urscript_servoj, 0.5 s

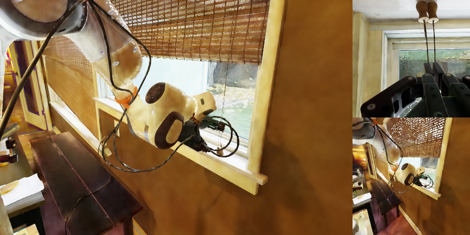R joints -1 13 -4 -136 -1 209 2, 692 -57 355, 86 -7 -50, 9 100 1, 5. Camera 55 -464 636, 67 68 -31, 72 -70 2
servoj([-0.0184, 0.2298, -0.0683, -2.3795, -0.0131, 3.6540, 0.0433])
rq_move(240)

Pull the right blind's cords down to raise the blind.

servoj([-0.0160, 0.2206, -0.0700, -2.3811, -0.0157, 3.6481, 0.0404])
rq_move(254)
